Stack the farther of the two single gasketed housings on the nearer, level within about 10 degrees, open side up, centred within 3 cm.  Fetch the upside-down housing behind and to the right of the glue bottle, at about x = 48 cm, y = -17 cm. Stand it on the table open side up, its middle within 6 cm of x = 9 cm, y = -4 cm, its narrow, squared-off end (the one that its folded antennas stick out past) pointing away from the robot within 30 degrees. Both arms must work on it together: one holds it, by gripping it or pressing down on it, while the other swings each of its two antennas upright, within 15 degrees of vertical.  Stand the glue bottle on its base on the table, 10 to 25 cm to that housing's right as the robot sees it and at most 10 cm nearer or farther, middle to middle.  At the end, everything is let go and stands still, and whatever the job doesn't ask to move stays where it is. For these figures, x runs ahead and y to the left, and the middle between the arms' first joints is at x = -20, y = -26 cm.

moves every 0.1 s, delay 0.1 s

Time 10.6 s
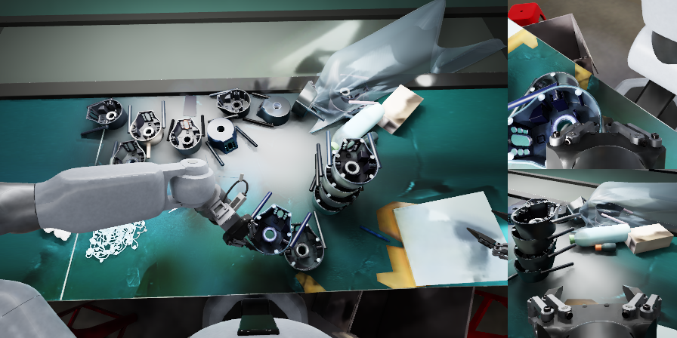C567 R640656284460558571587500549090e622629158 L503683267547580462428509431005e396579267

L539504485
L549505482499501499495
L550507479
L548508483
L531511489
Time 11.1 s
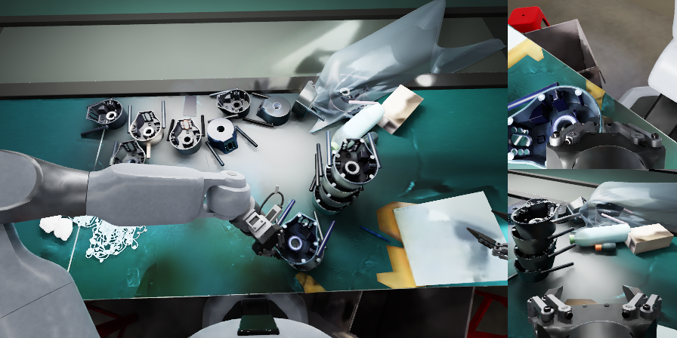C567 R640656284460558571587500549090e622629158 L523686260547579461427509432005e409581277

L516514495e515516510
L505513500e505514505
L503508500
L501504502500501500523
L501502501500501500523
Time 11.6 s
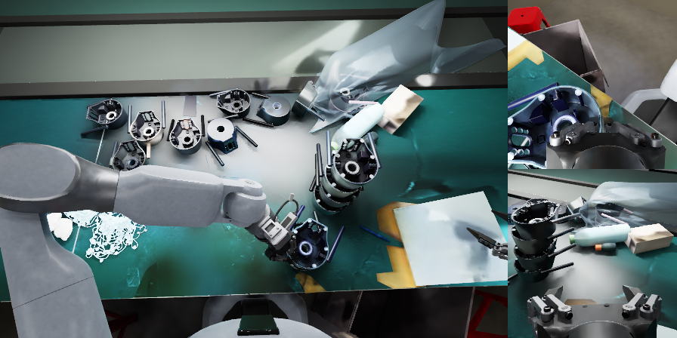C567 R640656284460558571587500549090e622629158 L530690258547579460427509432007e415586281

L500501501500500500518
L500501500500500500505
hold
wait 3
L499495501
L497488503
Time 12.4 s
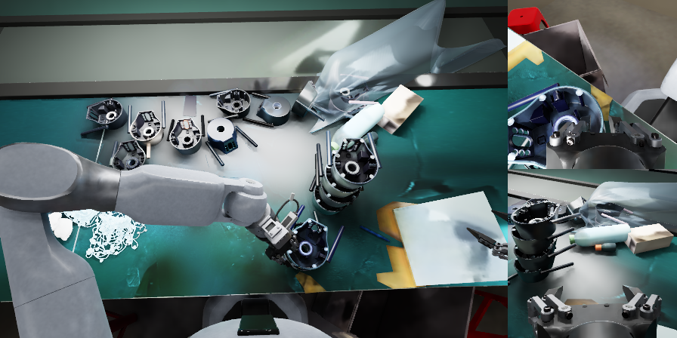C567 R640656284460558571587500549090e622629158 L530691258547579460427509433027e415585281

L491476508500498500500
L486468512500495499500
L472474521499488498508
L461484527499483498508
L449498533498477499515
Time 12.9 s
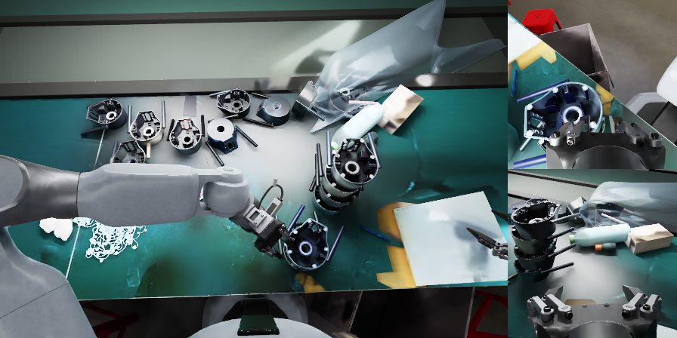C567 R640656284460558571587500549090e622629158 L518679267554578467438510422034e399582269

L444505536497473498511
L440510537496471497517e438523440
L441510537497472497512e447525438
L442513537497472497512
L443515537497472498507
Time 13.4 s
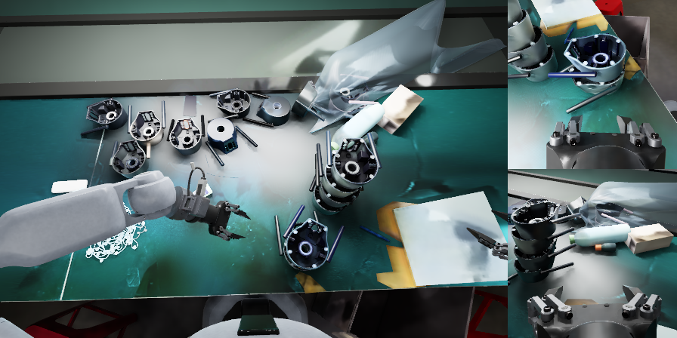C567 R640656284460558571587500549090e622629158 L491683284567574491478508403054e374589244

L442521538497473498500
L443523538497473498500
L443525538497473498500
L443525538497473498500
L447524535497475498500
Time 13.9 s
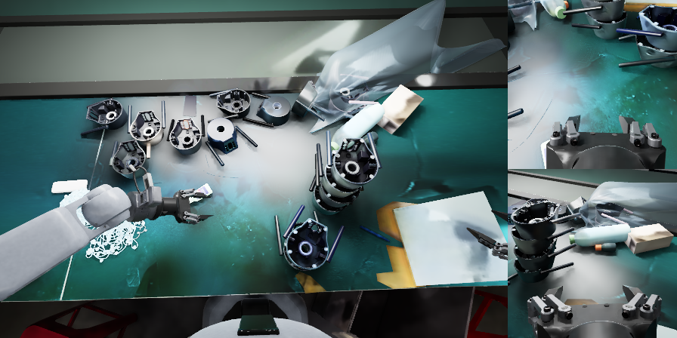C567 R640656284460558571587500549090e622629158 L462693303567571522527504404059e364597223

L451522532497478498500
L464516523498484499500
L475512515499489499500
L489505506499495499500
L495502501
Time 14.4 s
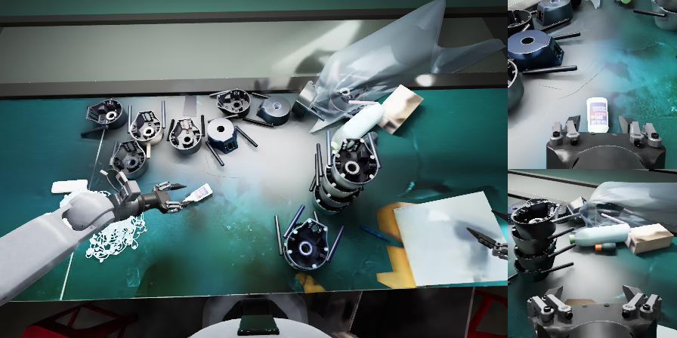C567 R640656284460558571587500549090e622629158 L443702315560570538554500416059e363600218

hold
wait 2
L504508503
L508516505500499500500
L513526505500498501500
L515532505
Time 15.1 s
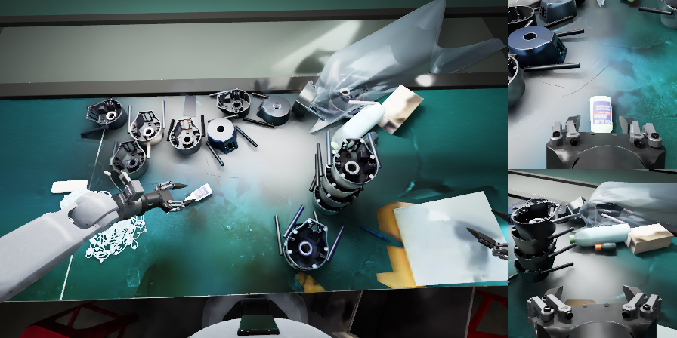C567 R640656284460558571587500549090e622629158 L445706317559570540556500417059e364600223

L513525502
L506517502
L502508502499500500460
L501503501499500500460
L501500500500500500460
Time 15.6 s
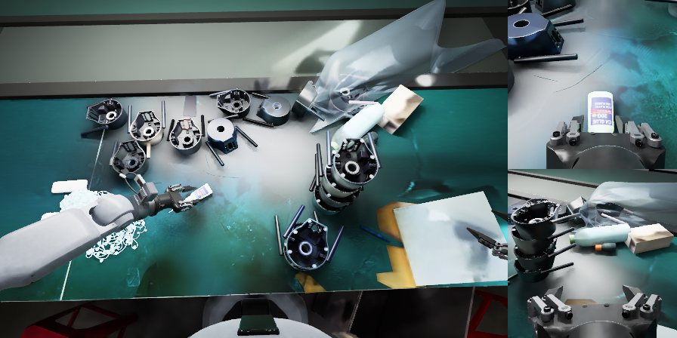C567 R640656284460558571587500549090e622629158 L449714319558571540556500417043e366601232

L501500500500500500464
L501500500500500500464
L501500500500500500464
L501493500
L501486500
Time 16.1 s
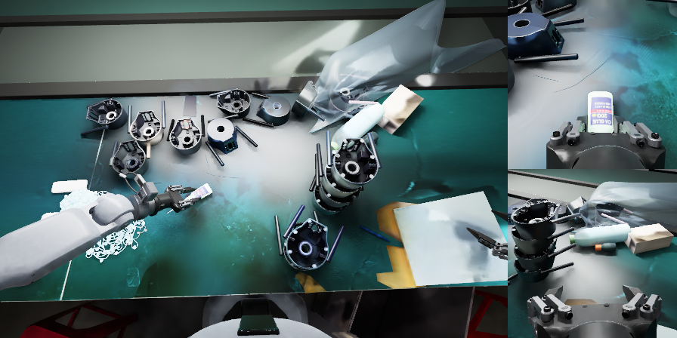C567 R640656284460558571587500549090e622629158 L449714319558571539556500417037e366601232

L503476499504504502490
L506472498508509504490
L512476495516517508490
L516484493522524512490
L520492489524529515490
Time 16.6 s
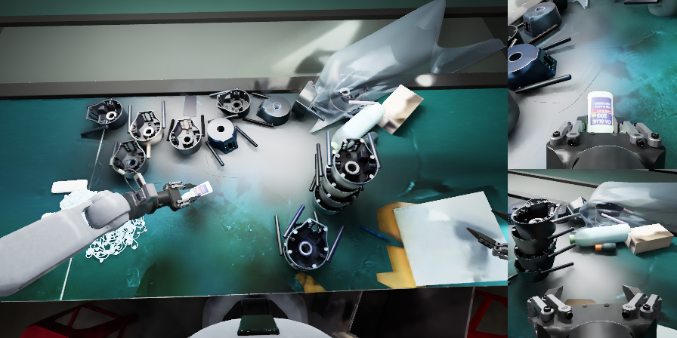C567 R640656284460558571587500549090e622629158 L453704318558570541534525409037e365599227

L521496489526531516490
L523498487527531516490
L522499486527531516490
L523498486527532516490
L522498487527532517490
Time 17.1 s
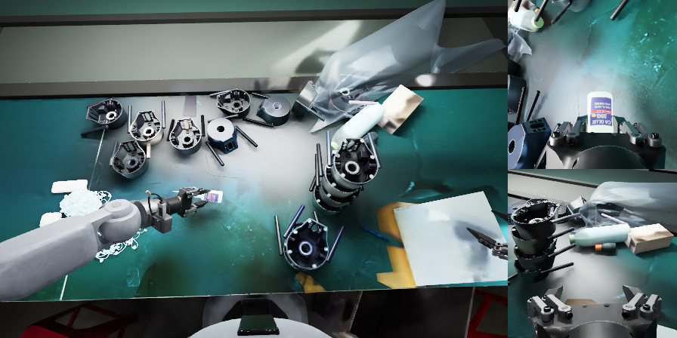C567 R640656284460558571587500549090e622629158 L462702313559569542475565428037e366597229

L522498487527532517490
L522498487527532516490e504498510
L521499487527531516490e505498511
L521499488527531516490
L522499487527532517490
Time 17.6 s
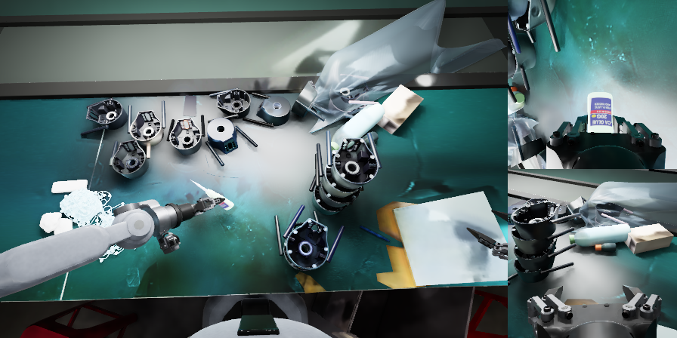C567 R640656284460558571587500549090e622629158 L474701307561568541425566504037e369594237

L521499488527531517490
L521499487527531517490
L520499487527532517490
L518499488525529516490
L516500490523526514490
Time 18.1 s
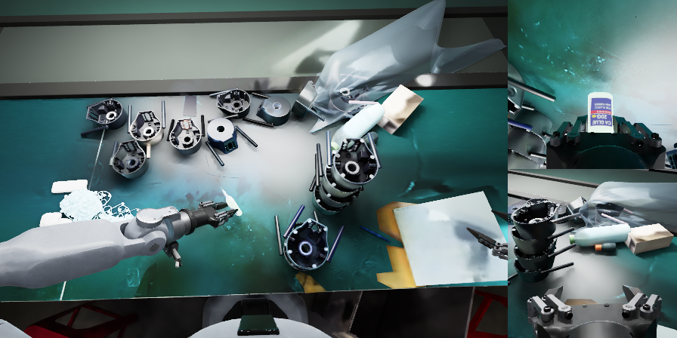C567 R640656284460558571587500549090e622629158 L484701302562567540432520571037e375589247

L513500491516519510490e511493513
L508500494510512507490
L504499497505506503490
hold
hold
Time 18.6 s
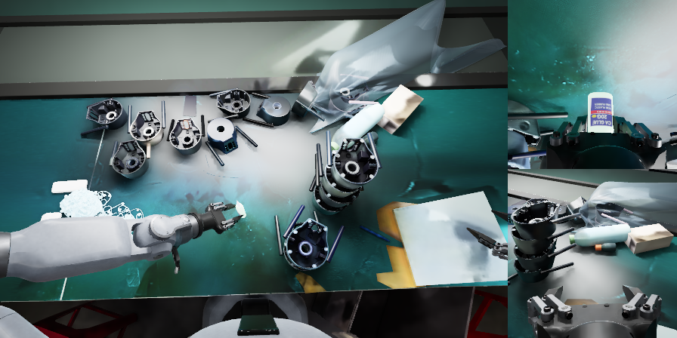C567 R640656284460558571587500549090e622629158 L488701299563568539447500585037e379586252

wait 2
L499507500
L499514500
L498516500
L499512500
L499507501
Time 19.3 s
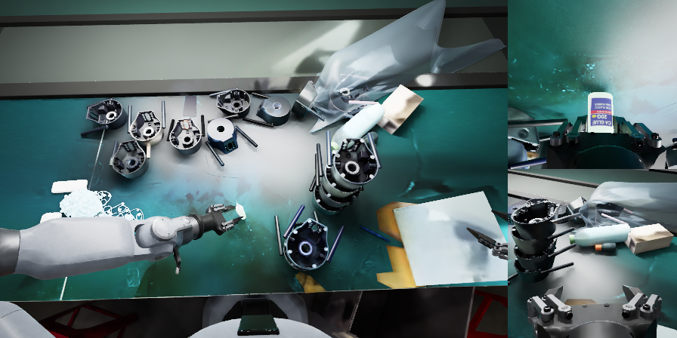C567 R640656284460558571587500549090e622629158 L488706299563568539447500585037e380588254

L500503501
L500500501500500500521
L501500501500500500521
L501500501500500500518
L500501501500500500505
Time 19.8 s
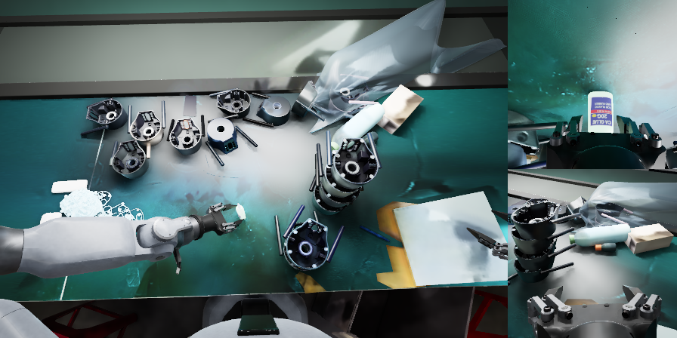C567 R640656284460558571587500549090e622629158 L488706299563568538448500585056e380589255

hold
hold
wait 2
L496495498
L492491495
L482482492500499501500
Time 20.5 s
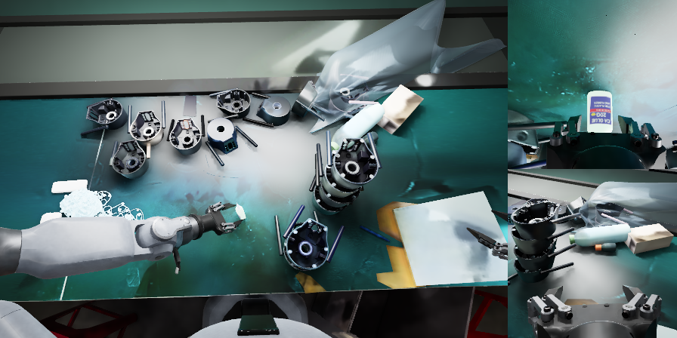C567 R640656284460558571587500549090e622629158 L487705299563568538447500585056e379588252

L474477490500498501500
L467477504498492502500
L462481515496486503500
L459487534496480504500
L456494545494475505500
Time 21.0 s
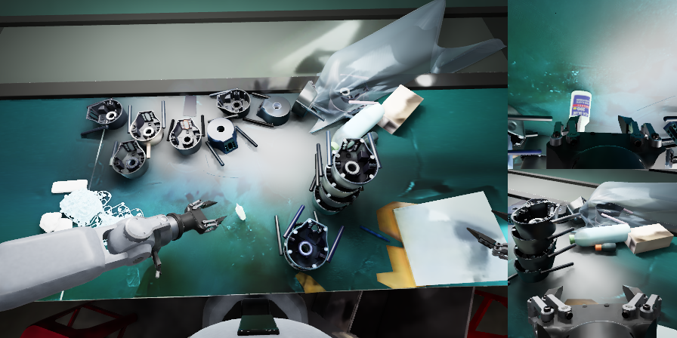C567 R640656284460558571587500549090e622629158 L468696303551573545432503573056e371583237

L460496555494475506500
L467496559495476506500
L481497564496478506500
L493498566496479505500
L503497569497481505500
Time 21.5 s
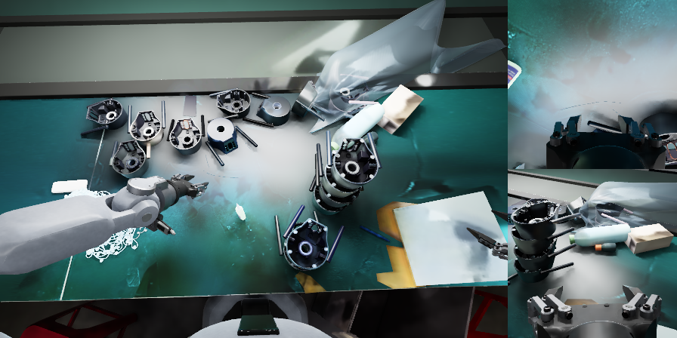C567 R640656284460558571587500549090e622629158 L454696332521583552406502535056e380579249

L507497571497481505500
L509496573497481504500
L509496574497481504500
L506496568497482504500
L506496564498484504500
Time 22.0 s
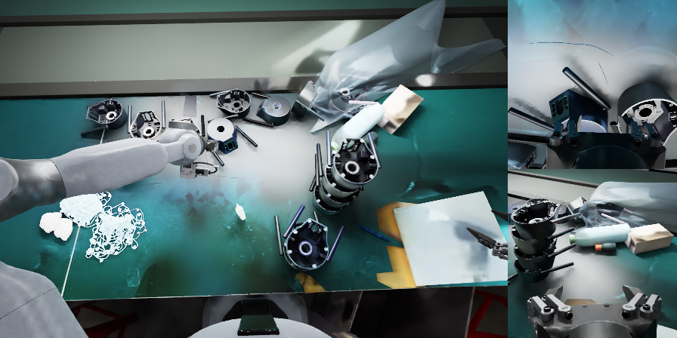C567 R640656284460558571587500549090e622629158 L457695366498588548400496502056e403580273

L502497547499488503500
L501497532500492502500
L498499516500496501500
L499499506
hold
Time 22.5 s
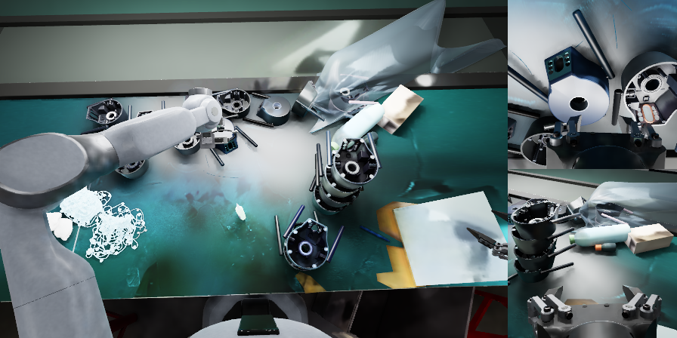C567 R640656284460558571587500549090e622629158 L458694380489588546401493490056e417584282

hold
hold
L500507499499499500500
L501513499
L502520500500499501500
L501523502
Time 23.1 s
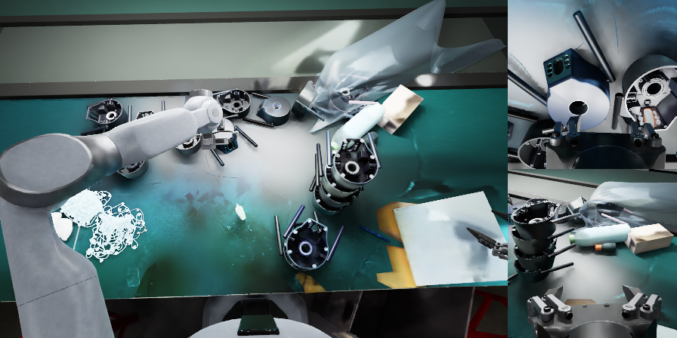C567 R640656284460558571587500549090e622629158 L458698380489588546401493488056e418586283

L499522504
L497518506
L497512506
L498509504
L499505503
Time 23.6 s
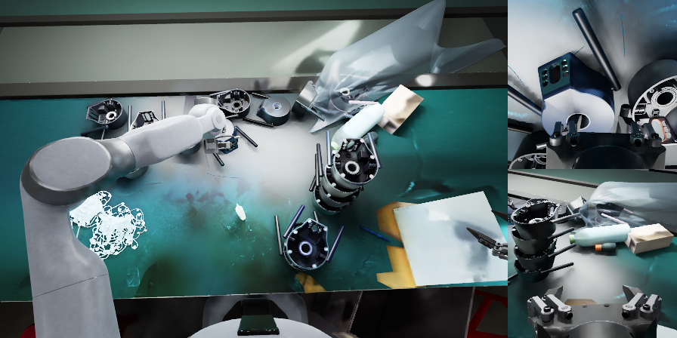C567 R640656284460558571587500549090e622629158 L458706382488588546401493488056e421592285

L499502502e497507500
L499500501500500500460e496506500
L499500500500499500460
L499501500500499500460
L499501500500500500460
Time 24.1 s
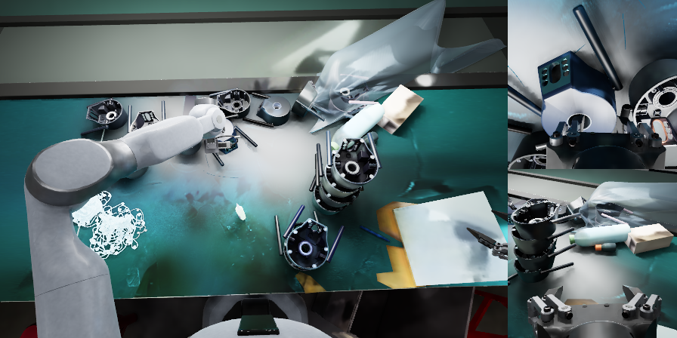C567 R640656284460558571587500549090e622629158 L458707382488588546401493488047e420594285

L499501500500500500460
hold
R492498500500499501500 L499493500
R483496501 L499486500
R465491501501497502489e496486488 L501468498499499499490
R451486501501495504489e495482485 L503455497498499498460
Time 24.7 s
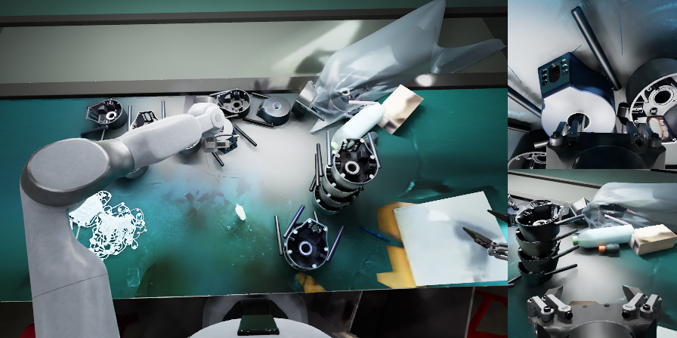C567 R635654285458557571587501550089e621628157 L457704381488589545401493487044e419592284

R441488499500493504482 L507447488493495492460
R436485501501493504488 L508449476488492487460
R433483502501493504483e495489490 L509451465483488482460
R432482502501493504488e497483491 L511456456479485478490
R433486499500493504482 L510457455478484477490
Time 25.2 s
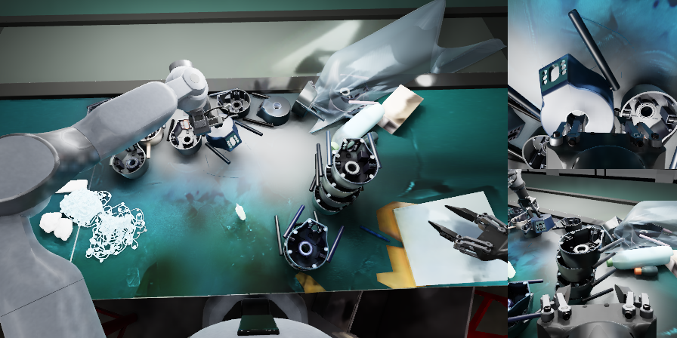C567 R601645285445551566580508560062e619623151 L461681364507598518406512468042e409582277

R433485500501493504487 L509458454477484477490
R433483501502492505482e503490501 L510458454477484477490
R433483500503490505488e507484504 L509459454477484477490e468508481
R435487498506485506490 L509459453477484477490e465510478
R436486499509480508495 L510460451477484476490
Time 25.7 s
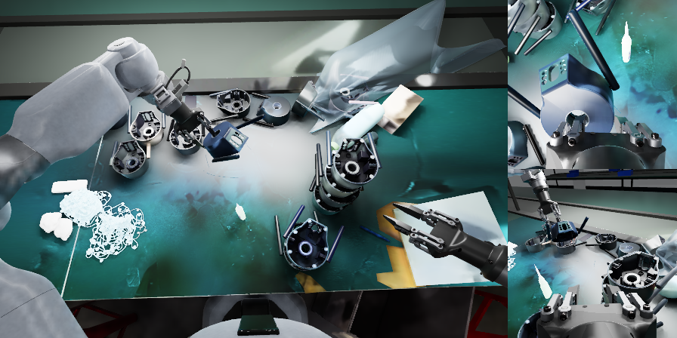C567 R572637285432543560570512571040e621619153 L466663341544589486427526436042e396582268

R440486499512475510500e526495535 L510461449476484477490
R442486498515472512500e532492547 L510462448476484476490
R445489499515472512500 L510462448476485476490
R445489499516471512500 L510462447476485476490e463514454
R445489498516471512500 L511461447476485476490e465515448
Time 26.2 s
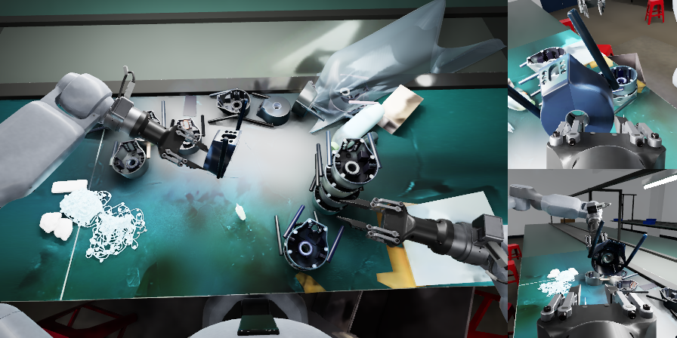C567 R537628283403511523522496597037e633612183 L472642313586546476466513407042e376590247

R447490499515471511500 L510462445476485477490
R447490499515471511500 L510462445476485477490
R446491500515471510500 L511461443476486476490
R450495500514474509500 L511464447478487478490
R455494501514476509500 L510467450479488480490
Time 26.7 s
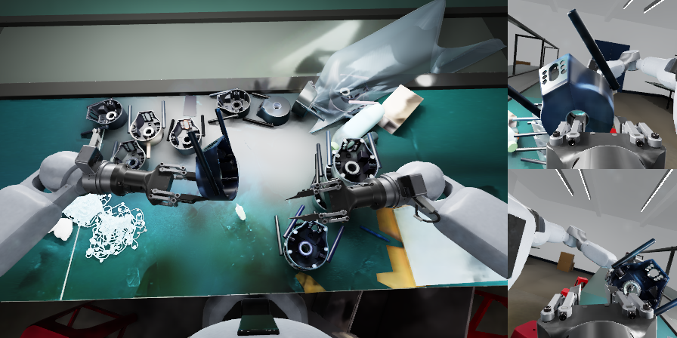C567 R512621280404491475479470593037e636597230 L476625291600502492493483402042e363599219

R468495502509483506500e472510560 L508474463485492485490
R478497504506489504500e482519535 L506482473491495490490
R491498503503496503500 L504489487497498495490
R496499502 L502495494
R501500501 L501496500
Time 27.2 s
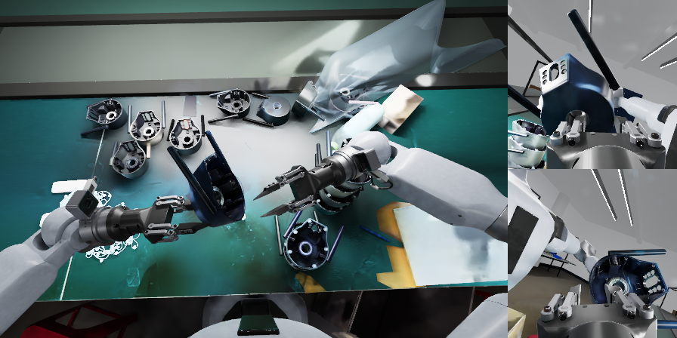C567 R500619280413487453462456582037e624599256 L478617278598483505499465407042e361605197

L500496500
L500496500
L500496500
L500497500
L500498500
hold
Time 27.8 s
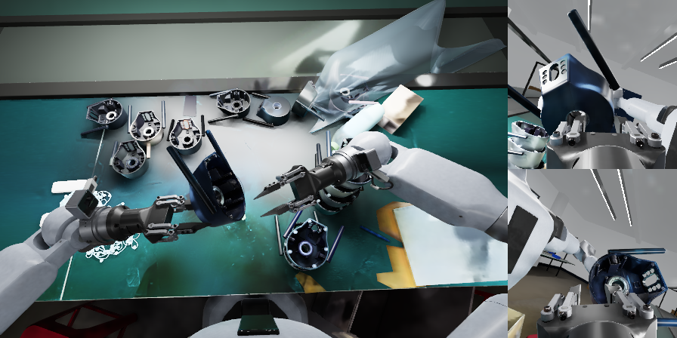C567 R500619280413487453462456582037e624600256 L479616278598482505498465406042e361605197

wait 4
R491500495501500501500
R483500490502500503500
R475499483503499504500e498522504
R470497481503500505500e497523505
R476495484501500504500
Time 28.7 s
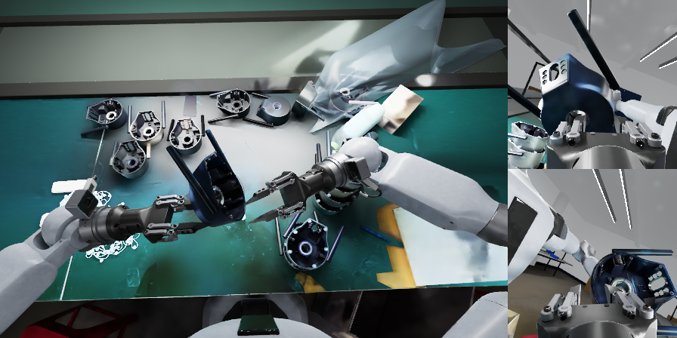C567 R492620276413485454465452580037e624603256 L479616278598482505498465406042e361605197

R485496489
R493498496500499500464
R497500498500499499464e500512499
R499500500500500500476e501512497
R500501500500500500495
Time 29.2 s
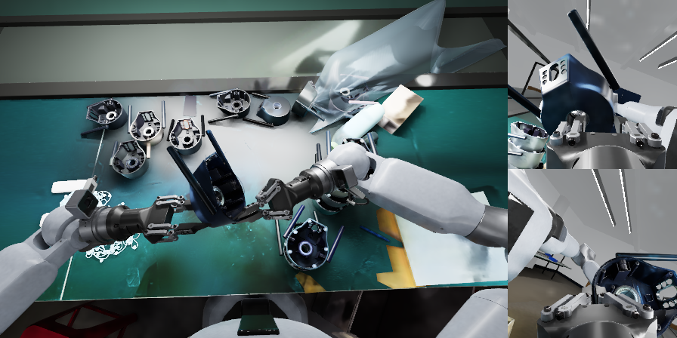C567 R487618273413484453466451580005e623608258 L479616277598482504498465406042e361605197

hold
hold
hold
hold
L500500500499499500514
L500500500499499500514
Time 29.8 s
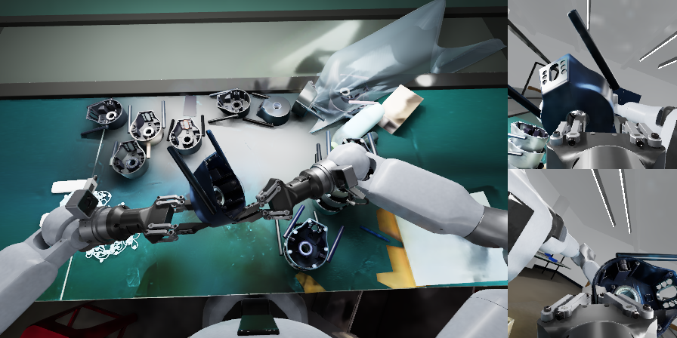C567 R487618273413484453466451580005e623609257 L479616277598482505498465406042e361605197

L499500500500500500512
hold
Re501507498 L494502499
Re501507498 L489503499
R498502500500502499496 L474505499
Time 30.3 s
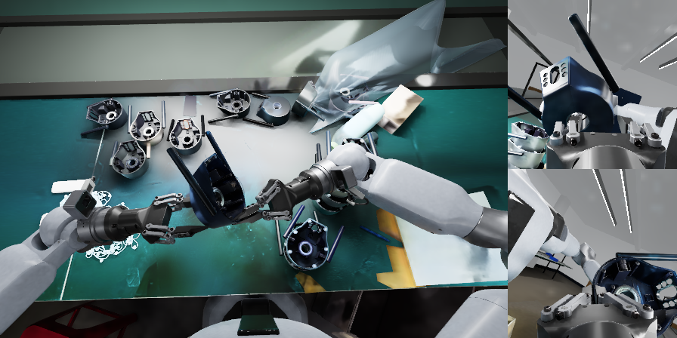C567 R487619273413484453465451580005e623610257 L477616277598482505498465406055e361605196

R497505500500503497496 L462507499
R489519499499506491496 L450508502500498500495
R482531499499510486496 L445508502500498501495
R475543495498513480496 L448513507500494505489
R470551494497516475496 L455517512501491509492
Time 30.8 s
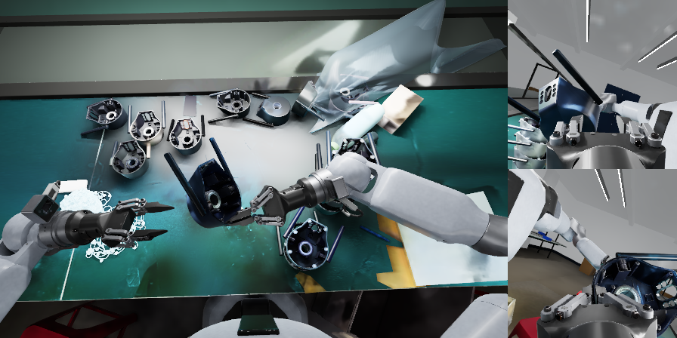C567 R481630274406499465468458585005e624609255 L456619276598483506500466406050e363608185

R468554491498516474496 L467525519503485515489
R467554490498516474496e486487520 L477531526504479520493
R466554488497514476496e474489536 L485533526504477522490
R467555486497511477496 L489534526505477524493
R468556487497509480496 L493537524505480523490
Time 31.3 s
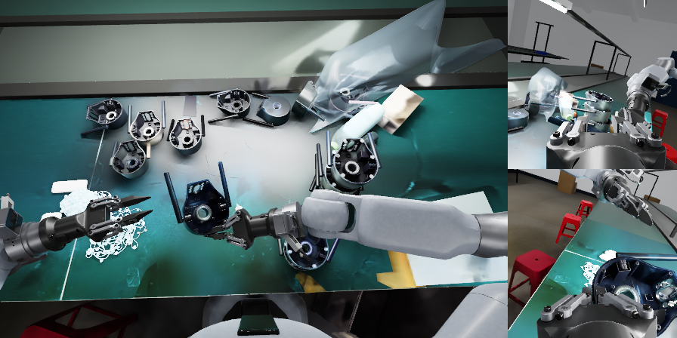C567 R465661273410544494481475595005e617604263 L440635289591514539542478412035e367611171

R467555487496507482496 L496538522504483522493
R467557487495506483496 L502546518502495518489
R466556490496506484496 L509550515501507515493
R469551492496506486496e430508533 L511561515499518511489
R471546493496505488496e432501526 L513565513497525509492
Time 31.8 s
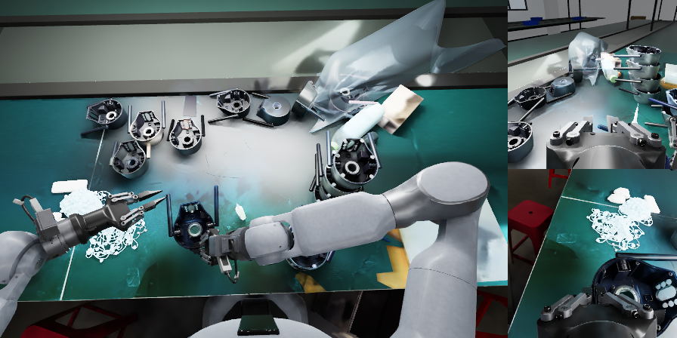C567 R450691267430571502489487598005e588611285 L440657300577539550554501416020e367609176

R481536499498503491496 L510571514495526510490
R487527499499502494496 L509570514496527510494
R493517499e477493505 L507566512496525509493
R495510498e482484505 L506561512496522509500
R498505502 L503546509497516507494
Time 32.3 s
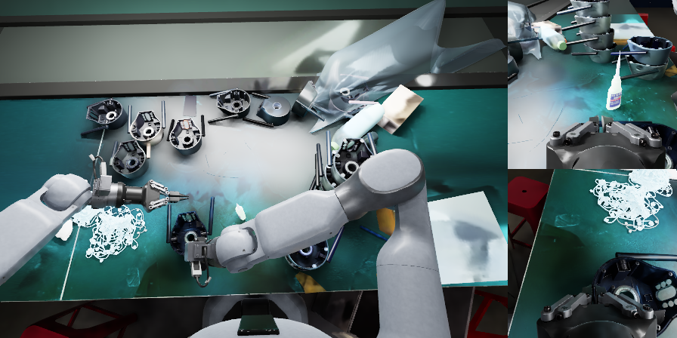C567 R443706265439579502492491599005e567611292 L448687307585553508508502400004e364602222

R497503500 L501532506498510505500
R497500499 L497517502498504503500
R497500499e496496501 L497508499
R497499499e496496501 L497503498
R497499499 L499503497
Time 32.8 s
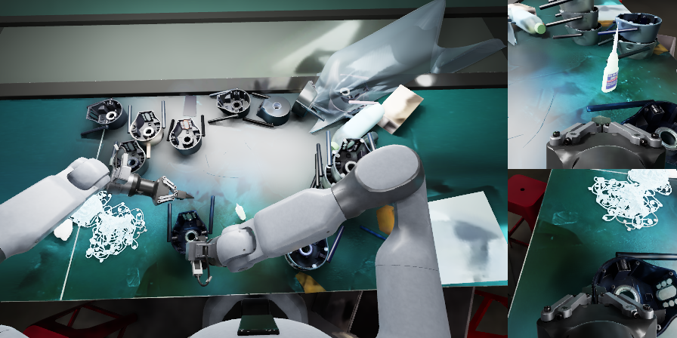C567 R443708266439579503492490599005e564607292 L449697310582557496495500400000e369603239

R497499499 L500503497
R497499498 L499503497
R498500498 L500502498
R498500498
hold
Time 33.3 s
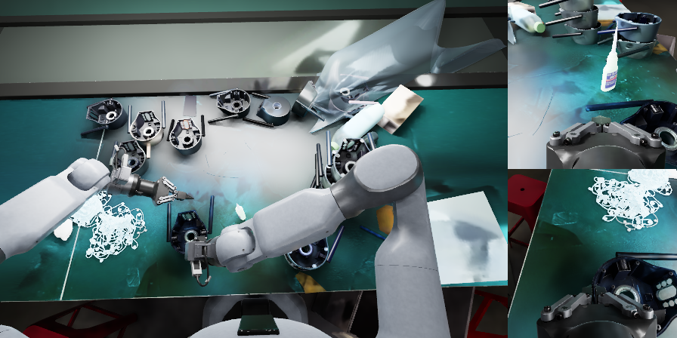C567 R443708266439579503492490599005e564607292 L449698309582557495495499400000e369604240

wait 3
L507509499
L514517499
L523528498
L529533498
L527529496
L522521497
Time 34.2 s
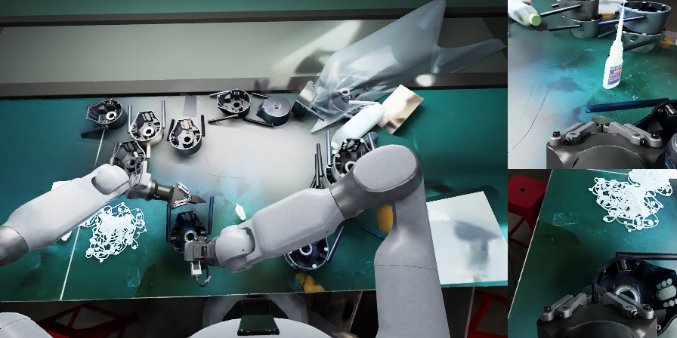C567 R442708265439579503492490599005e564607292 L459709309582558495495499400000e373607246

L514500499e506493510
L507483500e501484503
L504465499
L506455493
L508453483
